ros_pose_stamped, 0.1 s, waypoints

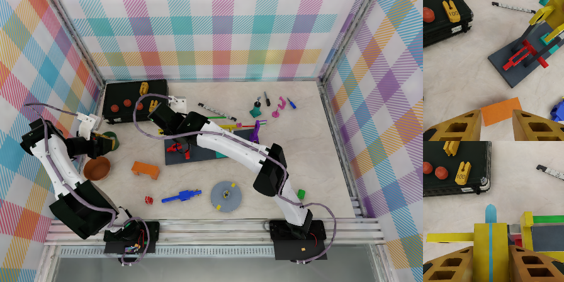R 339 137 228, 69 22 -69, 13 -98 -18, 24. L 257 355 239, 54 -55 -64, -51 -82 27, 24. Camera -163 1 960, 50 1 -87, -1 -100 -1
right_pose: {position: {x: 0.3388, y: 0.1368, z: 0.2281}, orientation: {x: -0.919, y: -0.026, z: -0.378, w: 0.108}}
right_gripper: {position: 0.0239}
left_pose: {position: {x: 0.2574, y: 0.3552, z: 0.2391}, orientation: {x: 0.885, y: -0.197, z: 0.355, w: 0.230}}
left_gripper: {position: 0.0240}

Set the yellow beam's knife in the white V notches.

right_pose: {position: {x: 0.3396, y: 0.1345, z: 0.2274}, orientation: {x: -0.921, y: -0.027, z: -0.373, w: 0.106}}
right_gripper: {position: 0.0000}
left_pose: {position: {x: 0.2571, y: 0.3542, z: 0.2394}, orientation: {x: 0.884, y: -0.199, z: 0.354, w: 0.230}}
left_gripper: {position: 0.0243}
